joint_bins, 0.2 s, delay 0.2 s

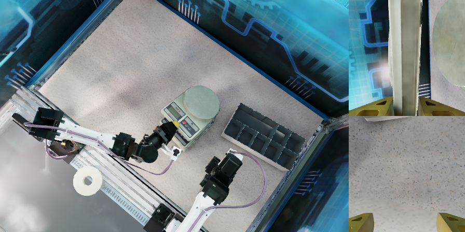R joints 0 72 60 -53 0 1, 291 -305 152, 41 0 -91, 0 -100 0, 44. L joints -68 101 68 7 -53 70, 300 -74 220, 95 -19 -26, -25 7 -97, 16. Camera 138 -195 1281, 17 13 -98, 62 -79 0

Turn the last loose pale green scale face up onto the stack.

128 128 128 128 128 128 120 128 128 129 126 128 126 0
